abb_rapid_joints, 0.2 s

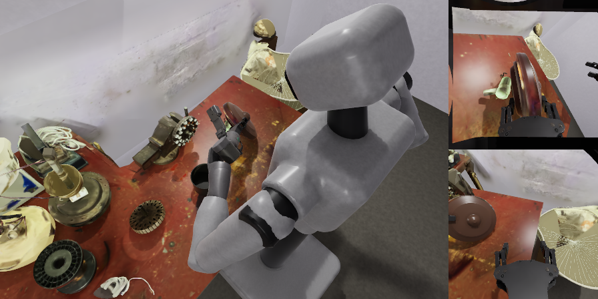R joints -28 31 45 -110 9 36 62, 362 -431 211, 75 31 -59, 39 -92 2, 72. L joints -17 21 52 -102 -78 26 24, 390 -129 124, 47 -73 -49, -38 -67 64, 60. Camera -69 397 975, 40 -39 -83, -71 -71 -1
T_ROB_R: MoveAbsJ [-28.5,30.7,45.3,-110.5,9.1,36.0,61.7], vmax, fine, tool0;
T_ROB_R: g_MoveTo 72.4;
T_ROB_L: MoveAbsJ [-16.5,20.6,52.3,-102.1,-78.4,26.0,24.4], vmax, fine, tool0;
T_ROB_L: g_MoveTo 60.0;

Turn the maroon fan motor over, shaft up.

T_ROB_R: MoveAbsJ [-28.7,31.1,45.2,-110.2,10.1,36.4,61.7], vmax, fine, tool0;
T_ROB_L: MoveAbsJ [-23.1,20.3,54.6,-100.6,-76.7,32.3,21.8], vmax, fine, tool0;
T_ROB_L: g_MoveTo 19.3;
